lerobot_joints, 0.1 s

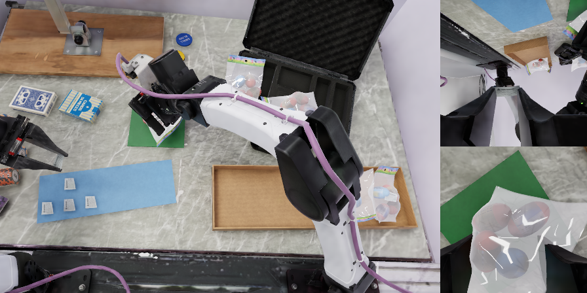R joints 43 129 98 -19 -8 -9, 392 94 40, 36 55 -75, 83 -56 -1, 65. L joints 16 88 71 -86 30 -50, 216 257 168, -6 -55 -84, 94 -31 13, 25. Camera 13 4 707, 41 -9 -91, 0 -100 9
{"right_j1.pos": 43.3, "right_j2.pos": 129.3, "right_j3.pos": 98.4, "right_j4.pos": -18.5, "right_j5.pos": -8.4, "right_j6.pos": -9.0, "right_grip.pos": 75, "left_j1.pos": 15.9, "left_j2.pos": 88.4, "left_j3.pos": 70.6, "left_j4.pos": -86.3, "left_j5.pos": 30.2, "left_j6.pos": -49.9, "left_grip.pos": 29}

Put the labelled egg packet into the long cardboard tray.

{"right_j1.pos": 43.8, "right_j2.pos": 119.8, "right_j3.pos": 94.2, "right_j4.pos": -20.5, "right_j5.pos": -9.5, "right_j6.pos": -9.9, "right_grip.pos": 67, "left_j1.pos": 15.9, "left_j2.pos": 88.4, "left_j3.pos": 70.6, "left_j4.pos": -86.3, "left_j5.pos": 30.2, "left_j6.pos": -49.9, "left_grip.pos": 22}
